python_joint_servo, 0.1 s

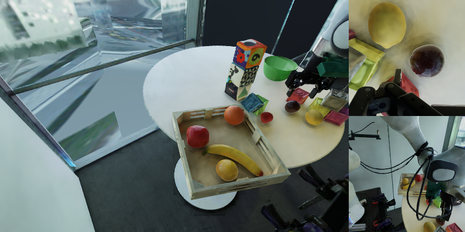R joints -53 16 26 -130 -11 144 19, 480 -241 84, -1 1 -100, 63 78 0, 79. Camera 322 446 498, 58 -39 -72, -55 -83 0
arm.servo_j([-0.922, 0.286, 0.446, -2.263, -0.196, 2.509, 0.338])
arm.gripper.move(0.079)

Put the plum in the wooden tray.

arm.servo_j([-0.903, 0.365, 0.418, -2.253, -0.260, 2.572, 0.384])
